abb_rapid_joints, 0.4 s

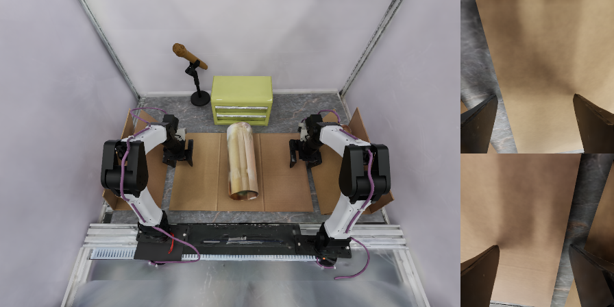R joints 5 111 74 -48 -6 4, 330 -248 19, 9 13 -99, 5 -99 -13, 77. L joints 0 104 65 -45 6 -4, 303 284 19, 10 -11 -99, 6 -99 12, 80. Camera -98 6 853, 49 7 -87, 8 -100 -3
T_ROB_R: MoveAbsJ [5.2,110.7,73.9,-47.5,-6.2,3.9], vmax, fine, tool0;
T_ROB_R: g_MoveTo 76.6;
T_ROB_L: MoveAbsJ [-0.3,103.6,64.9,-45.1,6.0,-4.0], vmax, fine, tool0;
T_ROB_L: g_MoveTo 79.8;

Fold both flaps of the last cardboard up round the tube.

T_ROB_R: MoveAbsJ [8.7,110.6,74.3,-48.2,-5.8,6.6], vmax, fine, tool0;
T_ROB_R: g_MoveTo 77.3;
T_ROB_L: MoveAbsJ [-3.3,103.6,65.4,-45.5,5.9,-7.0], vmax, fine, tool0;
T_ROB_L: g_MoveTo 80.0;
